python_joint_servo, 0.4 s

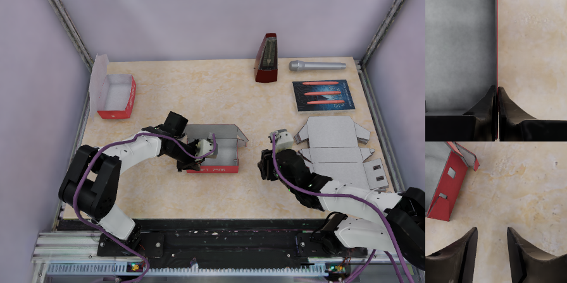R joints 43 66 19 14 17 20, 251 -123 72, 78 34 -53, 31 -94 -15, 34. L joints -26 92 50 -29 36 58, 247 102 51, -2 -64 -76, -100 1 2, 2. Camera -165 19 969, 49 3 -87, 0 -100 -4
right.servo_j([0.754, 1.144, 0.328, 0.252, 0.301, 0.345])
right.gripper.move(0.034)
left.servo_j([-0.457, 1.598, 0.879, -0.505, 0.622, 1.006])
left.gripper.move(0.002)

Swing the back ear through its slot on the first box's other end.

right.servo_j([0.473, 1.279, 0.240, 0.697, -0.322, 0.030])
left.servo_j([-0.455, 1.598, 0.879, -0.505, 0.622, 1.006])
left.gripper.move(0.000)
